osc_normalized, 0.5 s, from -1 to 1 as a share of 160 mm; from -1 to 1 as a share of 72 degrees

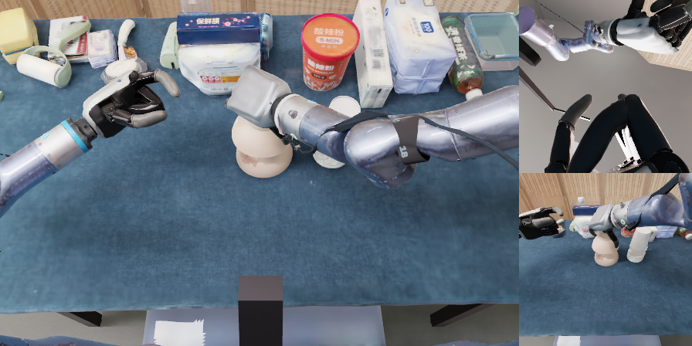R 443 -3 99, 0 3 -100, 65 76 3, 97, tips -34 64 141, -32 155 136, -35 79 81, -47 80 67, -56 85 47. L 392 142 214, -27 -79 55, 95 -32 0, 33, tips 23 93 120, 42 127 134, 33 87 75, 49 84 63, 61 85 46. Camera -1 0 701, 49 1 -87, 0 -100 -1

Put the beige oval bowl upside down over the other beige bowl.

[0.005, 0.001, -0.152, -0.007, 0.003, -0.005, -0.46, 0.000, 0.000, 0.000, 0.000, 0.000, 0.000, 0.000, 0.000, 0.000, 0.000, 0.000, 0.000, 0.000, 0.000, 0.000, 0.000, 0.000, 0.000, 0.000, 0.000, 0.000, 0.24, 0.000, 0.000, 0.000, 0.000, 0.000, 0.000, 0.000, 0.000, 0.000, 0.000, 0.000, 0.000, 0.000, 0.000, 0.000]
